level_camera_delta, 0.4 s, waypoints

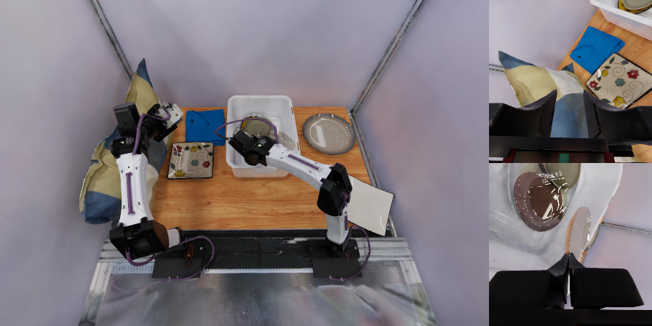R 102 769 532, 22 62 75, 45 -75 49, 3. L -290 631 549, 30 44 85, 60 60 -53, 44. Camera 963, 0 86 51, 100 -1 0

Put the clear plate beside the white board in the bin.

R455558548490486517497 L500500500500500500501
